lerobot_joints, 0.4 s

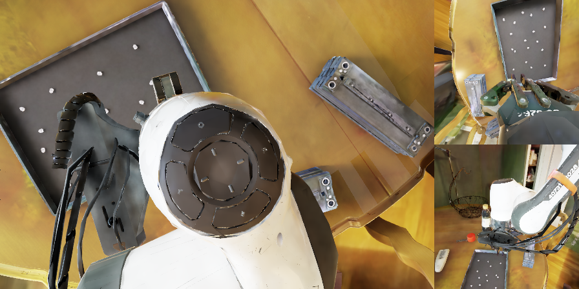R joints 7 26 11 -122 -10 148 97, 544 184 85, 0 1 -100, 96 29 0, 22. Camera 583 223 681, -9 -15 -98, 2 -99 15
{"j1.pos": 7.2, "j2.pos": 26.3, "j3.pos": 11.0, "j4.pos": -121.7, "j5.pos": -9.7, "j6.pos": 148.2, "j7.pos": 97.2, "grip.pos": 25}

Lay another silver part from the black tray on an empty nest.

{"j1.pos": 10.6, "j2.pos": 40.9, "j3.pos": 8.8, "j4.pos": -105.6, "j5.pos": -11.4, "j6.pos": 146.0, "j7.pos": 98.9, "grip.pos": 25}
